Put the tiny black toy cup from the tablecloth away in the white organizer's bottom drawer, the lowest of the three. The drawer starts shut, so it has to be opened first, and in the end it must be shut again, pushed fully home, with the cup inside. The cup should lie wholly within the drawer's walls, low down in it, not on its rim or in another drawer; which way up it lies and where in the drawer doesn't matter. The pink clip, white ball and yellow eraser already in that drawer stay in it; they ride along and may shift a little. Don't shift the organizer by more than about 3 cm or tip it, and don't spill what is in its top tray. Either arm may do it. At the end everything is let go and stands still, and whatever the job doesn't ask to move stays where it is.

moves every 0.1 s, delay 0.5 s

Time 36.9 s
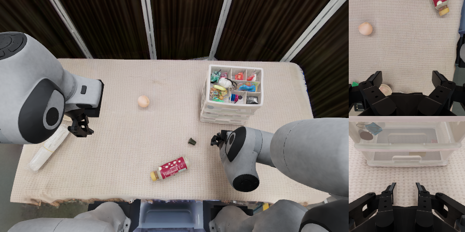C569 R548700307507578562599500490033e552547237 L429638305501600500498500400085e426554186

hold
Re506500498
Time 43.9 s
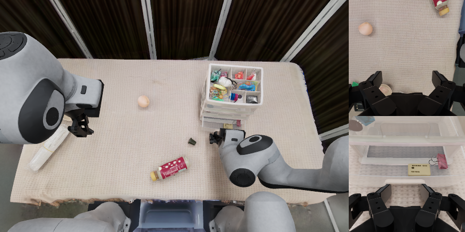C569 R549707311507578562600499490054e602566238 L429638305501600500498500400085e426554186

R499499485
R499499487
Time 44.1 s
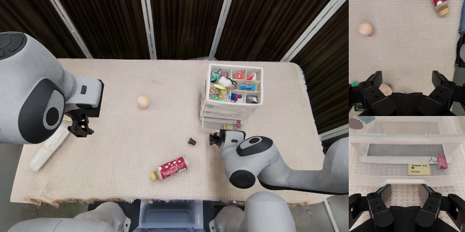C569 R549707310507578562600499490054e602566237 L429638305501600500498500400085e426554186

R499499488
R499499489
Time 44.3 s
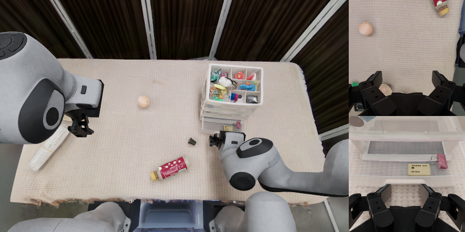C569 R549707308507578562600499490054e602566237 L429638305501600500498500400085e426554186

R499499489
R499499489
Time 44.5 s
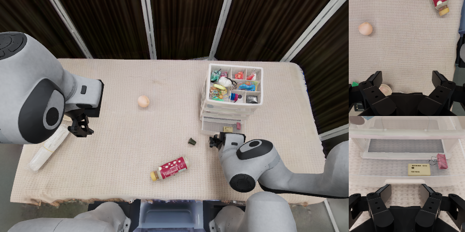C569 R549707308507578562600499490054e602566236 L429638305501600500498500400085e426554186

R500499492
R500499496
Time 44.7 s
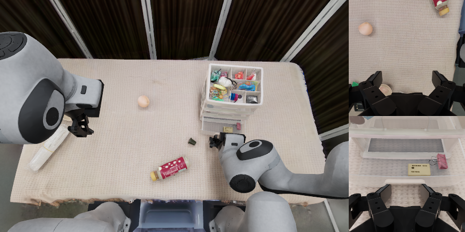C569 R549707307507578562600499490054e602566236 L429638305501600500498500400085e426554186

hold
R501499502
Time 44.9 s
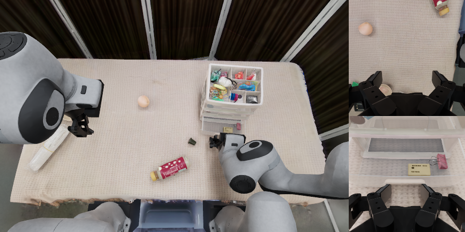C569 R549707307507578563600499490054e602566236 L429638305501600500498500400085e426554186

R501499503
R501500503
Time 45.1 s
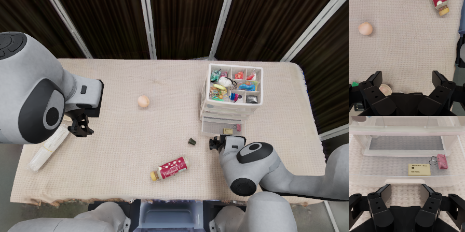C569 R549707305506578563600499491054e602565235 L429638305501600500498500400085e426554186

R501500503
R501500503
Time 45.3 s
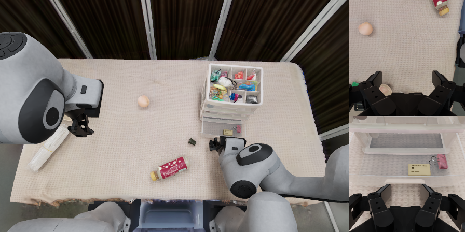C569 R548707304506578563600499491054e601564235 L429638305501600500498500400085e426554186

R501500503
R501500503
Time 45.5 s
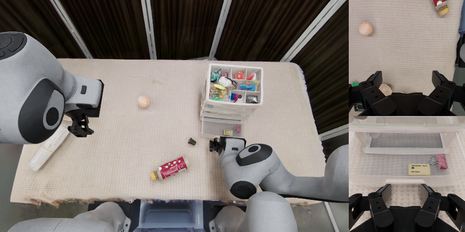C569 R548707304507577563600499490054e600564235 L429638305501600500498500400085e426554186

R501500503
R501500503
R500500502
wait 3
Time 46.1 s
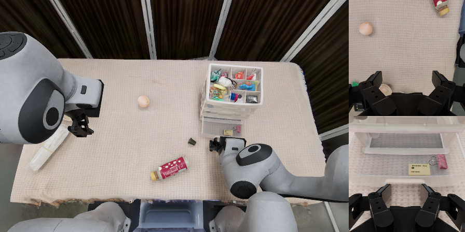C569 R548707304507577563600499491054e600564235 L429638305501600500498500400085e426554186

R500501500499500500489
R500501500499500500489
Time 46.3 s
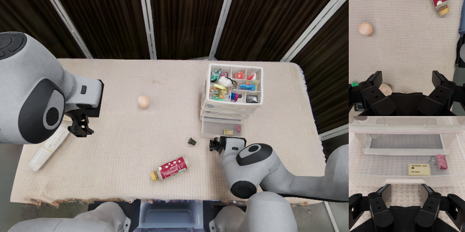C569 R549707304507577563600499491054e600564235 L429638305501600500498500400085e426554186

R499501499499500500492
R498501498
R498502497
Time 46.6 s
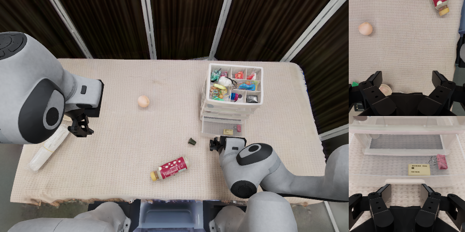C569 R549707304506577563600499491054e600564235 L429638305501600500498500400085e426554186

R500500500500500500500
hold
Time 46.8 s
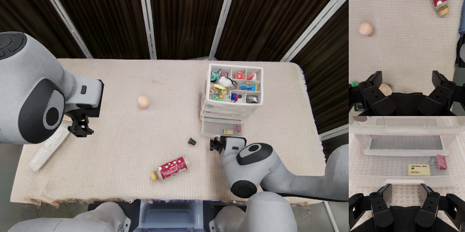C569 R549707305506577563600499491047e600564235 L429638305501600500498500400085e426554186

hold
hold
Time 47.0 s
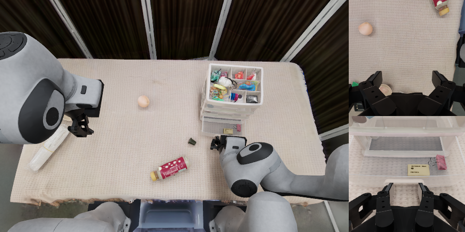C569 R549707305506577564600499491043e600564235 L429638305501600500498500400085e426554186

R500500496497500500500
R499500492494501501500
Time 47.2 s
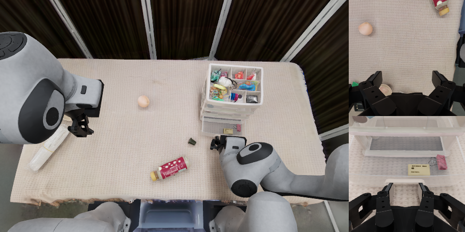C569 R549707305506577564600499491043e600564235 L429638305501600500498500400085e426554186

R500495489488501501500
R502489488483501500500
R501474493485500499500
R498463497488499499500
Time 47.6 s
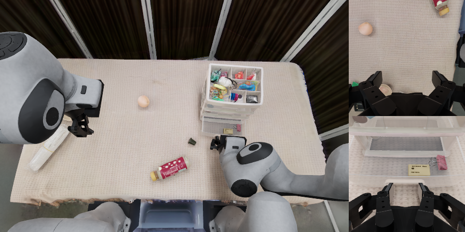C569 R549707305506577564600499491043e600564235 L429638305501600500498500400085e426554186

R491464503489499497500
R486471506489499496500e414465492
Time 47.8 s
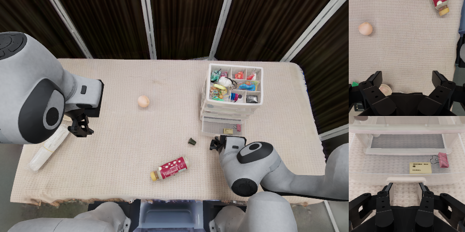C569 R548707304505578562600501491043e600564235 L429638305501600500498500400085e426554186

R479479509488498496500e427475499
R474484511488498497500
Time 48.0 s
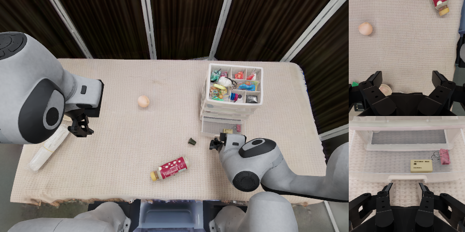C569 R547706303504583555599502490043e598562234 L429638305501600500498500400085e426554186

R483492507491498498500
R480494504490501499513
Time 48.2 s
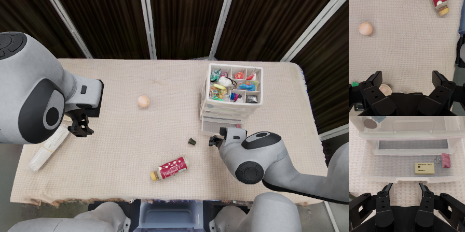C569 R544698304501587550599504491043e588555229 L429638305501600500498500400085e426554186

R477494500489504501513
R474496494486509502510
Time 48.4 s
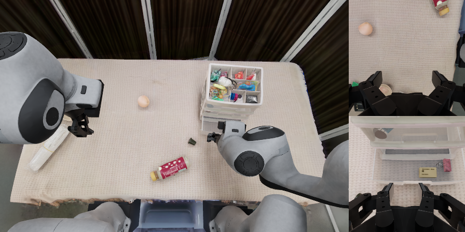C569 R541692306501589546600503491043e578550227 L429638305501600500498500400085e426554186

R473499487484513502500
R471501481483515502500
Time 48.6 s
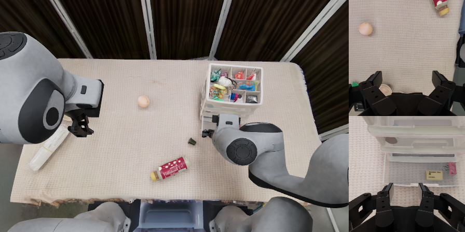C569 R536689308502591541600502492043e570548227 L429638305501600500498500400085e426554186

R471501479482517503500
R473502479482517503500
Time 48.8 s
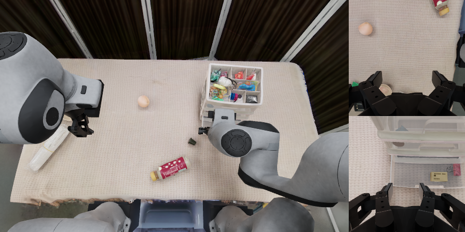C569 R533688310502593537600502491050e568547227 L429638305501600500498500400085e426554186

R477503480484516503500
R485503484487512502500
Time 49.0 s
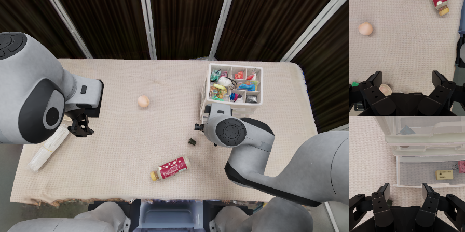C569 R529687311502595530599503485056e567547227 L429638305501600500498500400085e426554186

R491507487490508501500
R496510490492506500500
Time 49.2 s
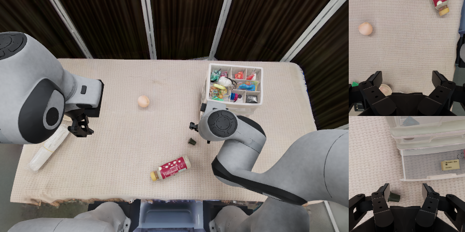C569 R524687308502597522597503476056e567547228 L429638305501600500498500400085e426554186

R498513492494504499500
R499513494495503498500e485500512
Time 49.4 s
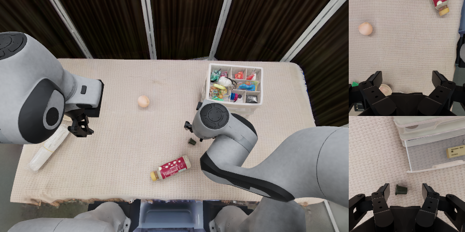C569 R519688306502599514594503467056e567548230 L429638305501600500498500400085e426554186

R499513495496502498500e484500511
R499513496497502499500
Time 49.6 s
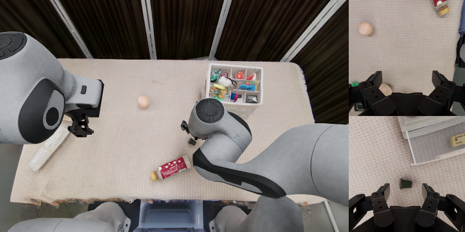C569 R516688304500600509592503461056e566548231 L429638305501600500498500400085e426554186

R498512497497503499500
R498510498
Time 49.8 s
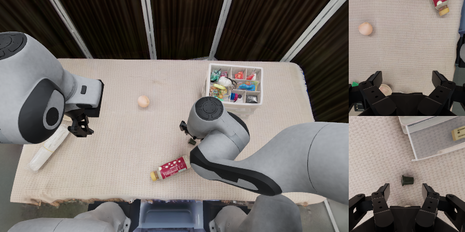C569 R514689303499600505591503458056e566548232 L429638305501600500498500400085e426554186

R500508500
R501506500
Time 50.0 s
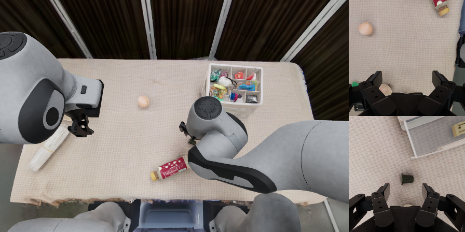C569 R514690302499600504590502457056e565548233 L429638305501600500498500400085e426554186

R501504500
R501504500
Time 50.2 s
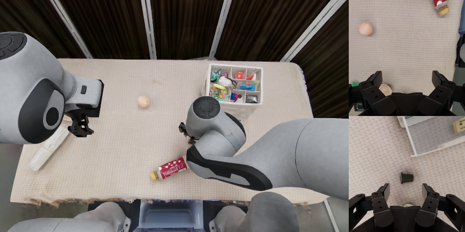C569 R513692301499600501589501455056e563548235 L429638305501600500498500400085e426554186

R501503499
R501503499
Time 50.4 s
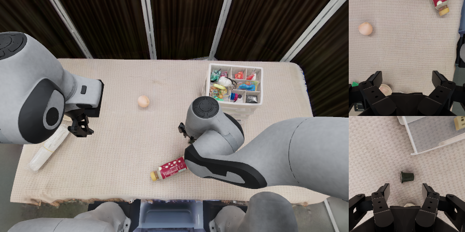C569 R513693301499600500589501454056e562548236 L429638305501600500498500400085e426554186

R501502499
hold
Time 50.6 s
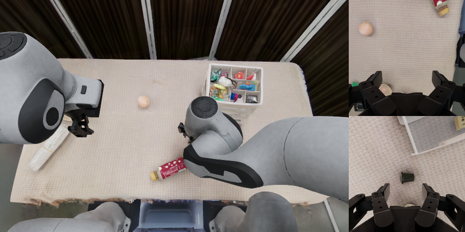C569 R513693301500600500589500454056e560548236 L429638305501600500498500400085e426554186

hold
hold
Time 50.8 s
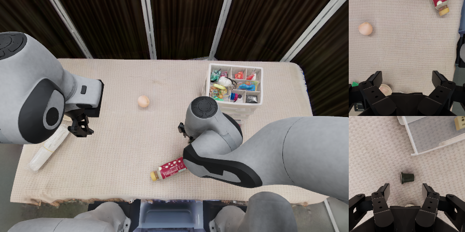C569 R513693301500600500589500454056e560548236 L429638305501600500498500400085e426554186

hold
hold
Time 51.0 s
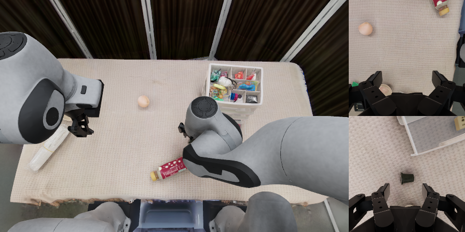C569 R513694301500600500589500454056e559548237 L429638305501600500498500400085e426554186

R500515499
R501530499500499501500
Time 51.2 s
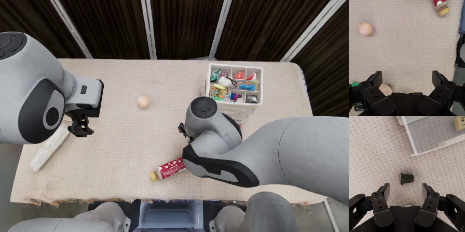C569 R513694301501600500589499454056e558548237 L429638305501600500498500400085e426554186

R504531499
R508534502502497495500e393512494
R510538504503497493500e397519499
R511538503503497493500e413522505
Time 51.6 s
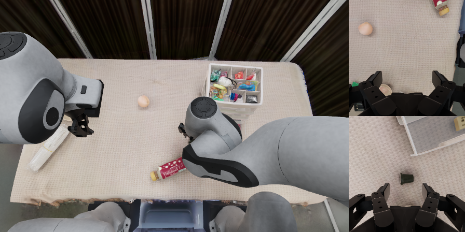C569 R513694301500600500589500454056e557548237 L429638305501600500498500400085e426554186

R510536503501497493500e432523512
R507525503500497495500
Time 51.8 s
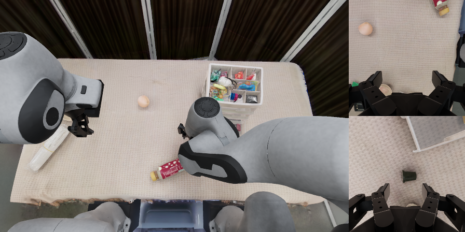C569 R511697300495600497588503453056e552548237 L429638305501600500498500400085e426554186

R502513505499498497500
R496504505
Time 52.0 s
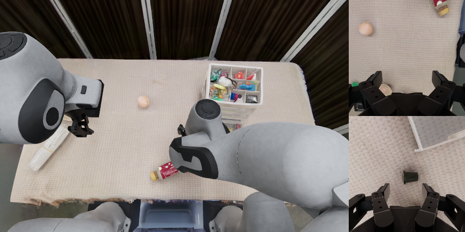C569 R511699300494600498588504453056e544548237 L429638305501600500498500400085e426554186

R493499504
R492498502499500503460
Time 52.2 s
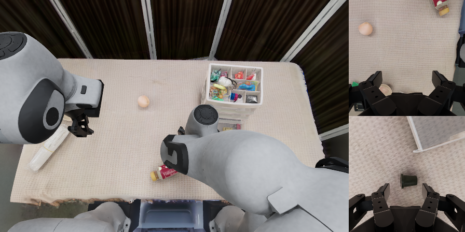C569 R513705300497600501589503454056e529551237 L429638305501600500498500400085e426554186

R493498501499500502460
R494498500499500502460
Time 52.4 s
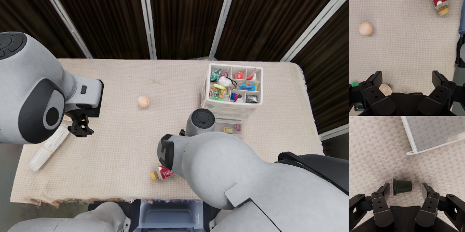C569 R515709300501600501589499455056e522553238 L429638305501600500498500400085e426554186

R495498499498500502460
R496499498498500502466
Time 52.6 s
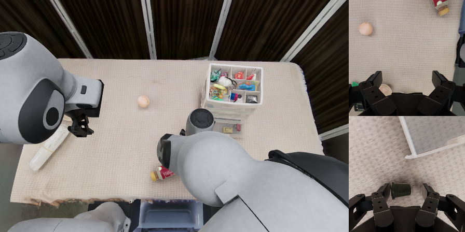C569 R516710300503600501589498455056e520554239 L429638305501600500498500400085e426554186

R497499497498500501469
R498488497498500501469
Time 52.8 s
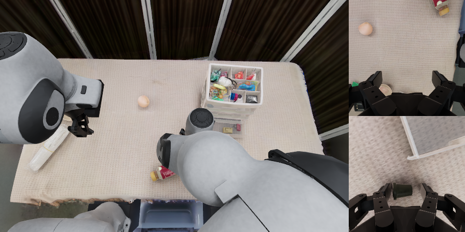C569 R515710301502600501589499455048e520554239 L429638305501600500498500400085e426554186

R498477497499500501469
R498460497
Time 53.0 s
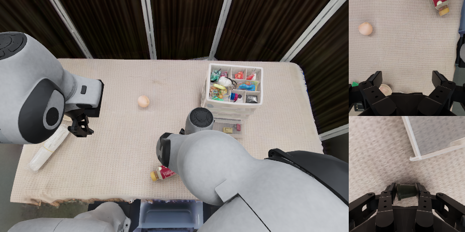C569 R515710302502600501589499455033e520554239 L429638305501600500498500400085e426554186

R496447492
R494459486498502503490e634484500
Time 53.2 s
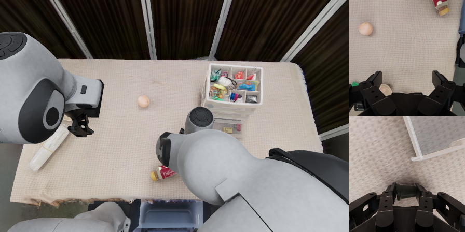C569 R514710302501600501589499455031e520554239 L429638305501600500498500400085e426554186

R495470483498502504490e616490503
R497478485499503505490e593495502
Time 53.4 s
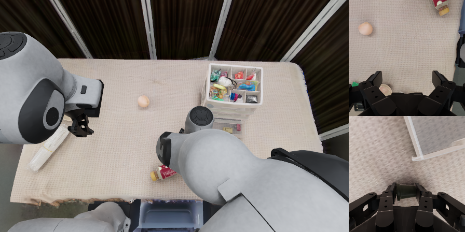C569 R514709302501600500590499456031e521554239 L429638305501600500498500400085e426554186

R498485488500503505490e567499501
R498492490499503505490
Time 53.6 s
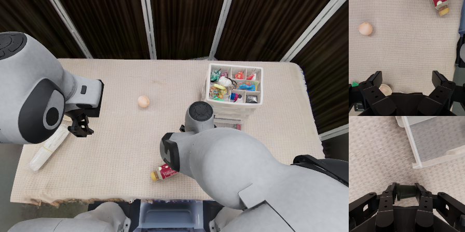C569 R515704305504600502590497457031e528551237 L429638305501600500498500400085e426554186

R498498491499502503490
R499501493
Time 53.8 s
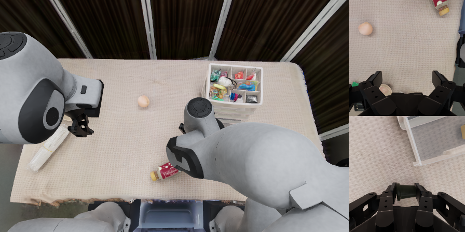C569 R515700305504600501590496458031e535549237 L429638305501600500498500400085e426554186

R500503494
R501503494
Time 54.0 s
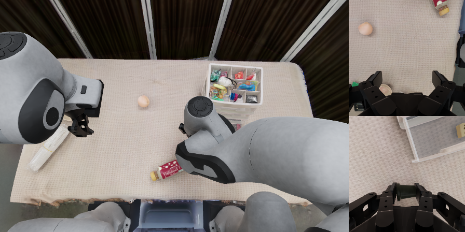C569 R514696303503600501590497458031e550548237 L429638305501600500498500400085e426554186

R501503495
R500502496
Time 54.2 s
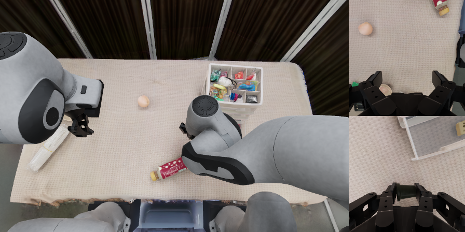C569 R514694303500600500590500457031e557548237 L429638305501600500498500400085e426554186

R499501498
R498500500
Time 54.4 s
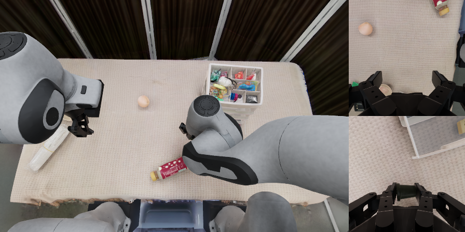C569 R514694302499600500590501457031e558548237 L429638305501600500498500400085e426554186

R498499500
R498499501
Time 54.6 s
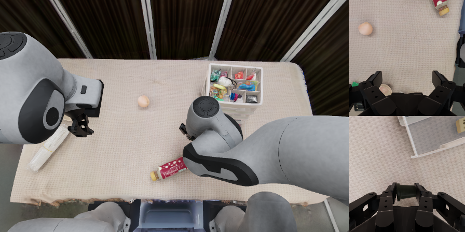C569 R514694302500600500590500456031e558548237 L429638305501600500498500400085e426554186

hold
hold
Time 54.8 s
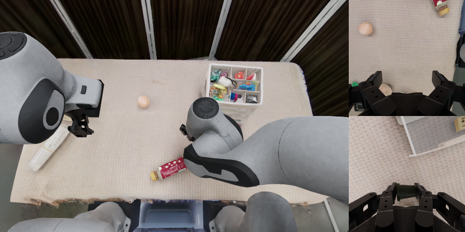C569 R514695301500600500590500456031e558548237 L429638305501600500498500400085e426554186

hold
hold
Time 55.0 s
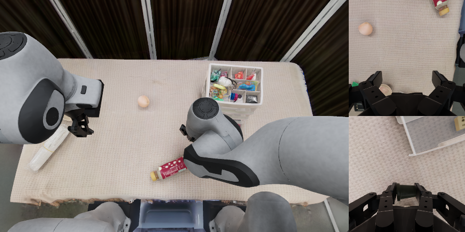C569 R514695301500600500590500456031e558548237 L429638305501600500498500400085e426554186

R506497505505494500490
R512493508510489501490
